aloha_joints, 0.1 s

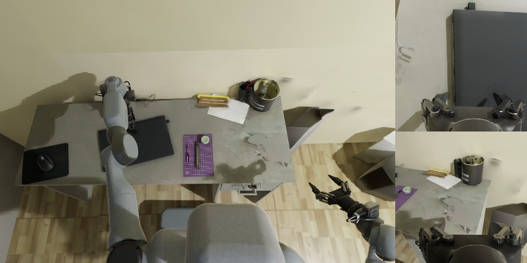R joints 41 -56 -65 123 55 -34 -52, 288 -462 233, 75 29 -60, 35 -94 -2, 89. L joints 159 74 -56 -5 -68 -1 87, 620 356 23, -17 -14 -98, -95 -24 20, 89. Camera 47 17 1242, 41 1 -91, 1 -100 -1
[2.771, 1.299, -0.984, -0.082, -1.192, -0.012, 1.526, 1.00, 0.719, -0.972, -1.131, 2.148, 0.965, -0.589, -0.902, 1.00]

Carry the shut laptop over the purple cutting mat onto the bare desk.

[2.791, 1.307, -0.987, -0.060, -1.198, -0.017, 1.528, 0.99, 0.719, -0.972, -1.131, 2.148, 0.965, -0.589, -0.902, 1.00]
